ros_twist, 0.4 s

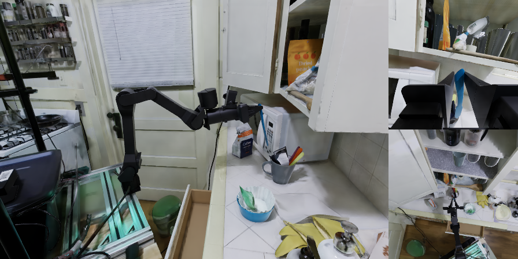R 467 -209 318, 86 -48 15, -50 -84 19, 14. Camera -73 -691 510, 45 82 -36, 87 -50 -4

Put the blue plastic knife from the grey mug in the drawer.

twist: {linear: {x: -0.203, y: 0.077, z: -0.100}, angular: {x: -0.40, y: 0.94, z: -0.25}}
gripper: {position: 0.000}
